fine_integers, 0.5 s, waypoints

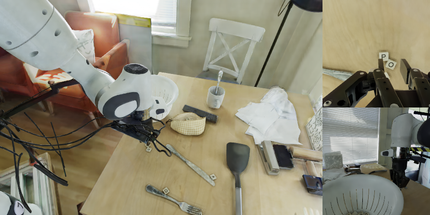R 478 70 73, -1 0 -100, -54 84 0, 30. Camera 328 -348 688, 35 63 -70, 87 -50 -2
47799,7023,7321,8769,-30074,35,3017

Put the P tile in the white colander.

48123,6338,1448,9839,-29827,-53,2962
